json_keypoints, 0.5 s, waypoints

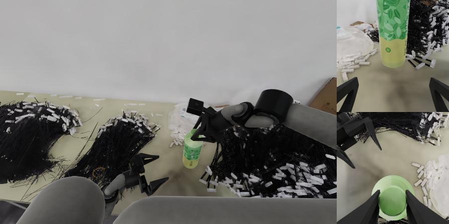R 396 -23 235, 13 60 -79, 98 -21 0, 32. L 341 93 97, 41 -90 -12, -91 -41 0, 89. Base. Camera 66 61 687, 69 1 -72, 1 -100 0
{"right": {"points": [380.9, -95.1, 330.3, 370.9, -17.9, 235.3, 421.4, -29.0, 235.1]}, "left": {"points": [291.8, 201.1, 111.0, 291.4, 70.0, 97.0, 391.0, 115.4, 96.7]}, "base": [0.0, 0.0, 0.000]}

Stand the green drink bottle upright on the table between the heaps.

{"right": {"points": [375.9, -87.8, 315.6, 378.9, -14.3, 220.2, 398.6, -18.2, 220.0]}, "left": {"points": [293.4, 198.3, 111.7, 292.9, 67.2, 97.5, 392.5, 112.5, 97.9]}}
